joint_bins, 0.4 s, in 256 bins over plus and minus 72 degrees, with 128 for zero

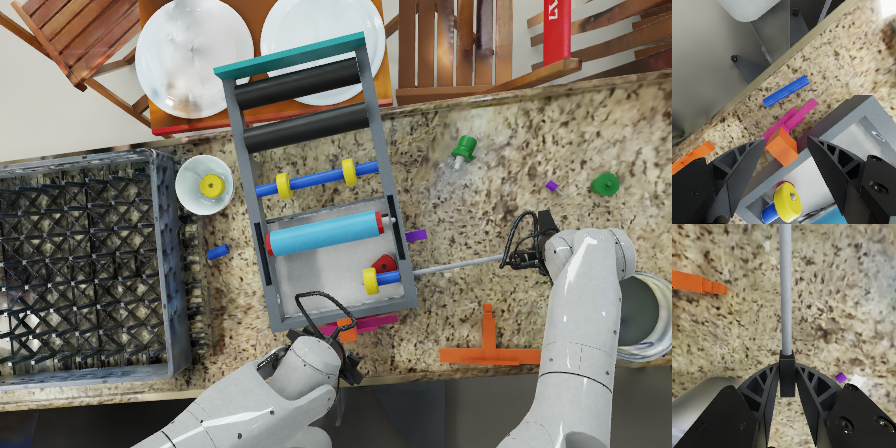R joints -135 54 80 -73 48 -26 50, 429 -480 93, 0 0 -100, 98 20 0, 16. L joints 118 101 -140 -108 -24 -39 -27, 244 -87 143, -6 -4 -100, 51 86 -6, 62. Camera 476 -204 1101, 0 12 -99, 1 -99 -12

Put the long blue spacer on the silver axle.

128 128 128 128 128 128 128 0 141 122 116 115 185 126 140 178
